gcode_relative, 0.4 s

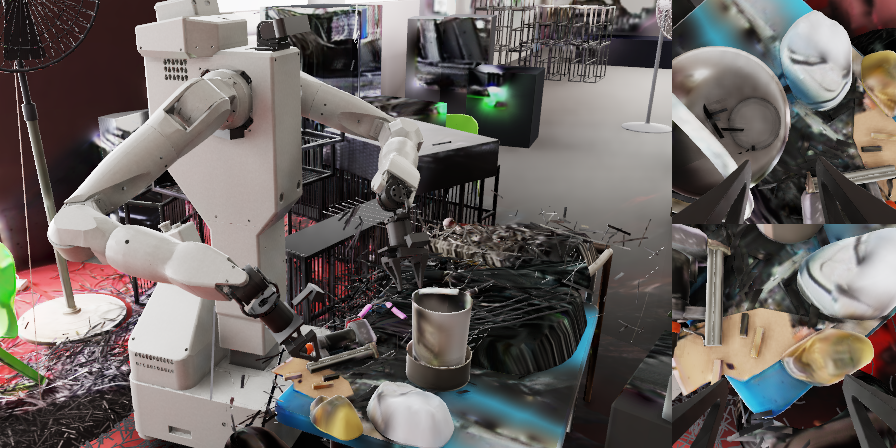R 392 -496 642, 42 42 -81, 71 -70 1, 89. L 560 -281 723, 32 -39 -86, -78 -63 0, 49. Camera 889 -1653 1381, -33 88 -34, 94 35 0

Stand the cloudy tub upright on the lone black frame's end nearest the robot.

T1 G91 G1 X-0.2 Y-0.1 Z1.7 A-0.2 B-0.4 C-0.2 S89.3
T2 G91 G1 X1.8 Y-0.1 Z2.9 A-0.3 B-0.3 C0.1 S49.4
